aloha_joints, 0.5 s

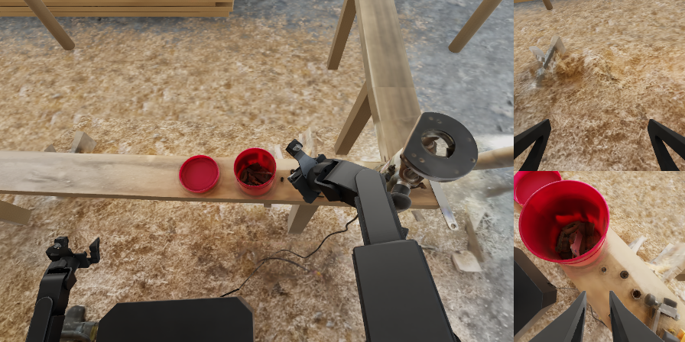R joints 48 116 -24 -71 -95 48 25, 582 -447 110, 42 43 -80, 70 -71 -1, 23. L joints -10 -9 2 99 1 1 -34, 508 277 -201, 82 10 -56, 2 -99 -14, 99. Torso joints 200. Base. Camera 321 -354 732, 41 0 -91, -5 -100 -3
[-0.172, -0.157, 0.035, 1.726, 0.016, 0.010, -0.590, 0.99, 0.845, 2.027, -0.419, -1.245, -1.652, 0.846, 0.433, 0.23, 0.200, 0.000, 0.000, 0.000]

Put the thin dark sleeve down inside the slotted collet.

[-0.172, -0.157, 0.035, 1.726, 0.016, 0.010, -0.590, 0.99, 1.046, 2.173, -0.464, -1.110, -1.592, 0.910, 0.359, 0.23, 0.200, 0.000, 0.000, -0.001]
